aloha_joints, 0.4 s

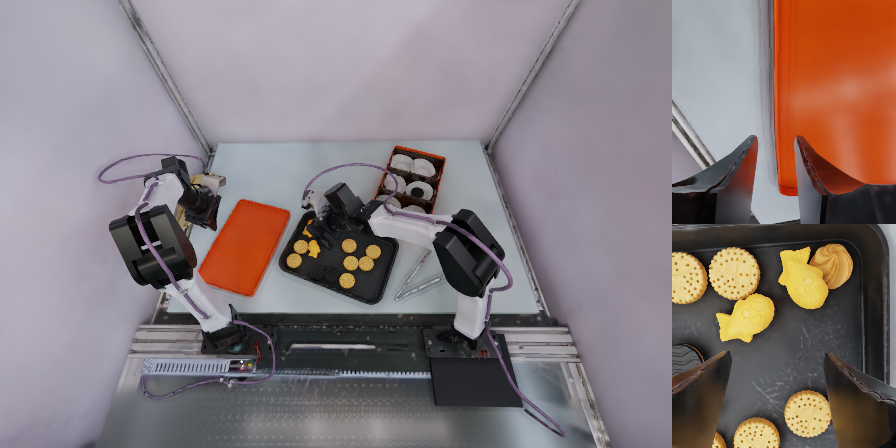R joints 48 111 76 -14 -12 -12, 305 72 80, 28 61 -74, 90 -43 -2, 67. L joints 23 106 81 -54 9 38, 335 440 86, 24 -8 -97, -28 -96 1, 28. Camera -119 13 857, 51 3 -86, 1 -100 -3
[0.396, 1.857, 1.416, -0.940, 0.157, 0.665, 0.34, 0.831, 1.940, 1.333, -0.252, -0.209, -0.218, 0.84]

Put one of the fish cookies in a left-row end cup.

[0.396, 1.857, 1.416, -0.940, 0.157, 0.665, 0.33, 0.896, 2.003, 1.374, -0.177, -0.294, -0.306, 0.84]
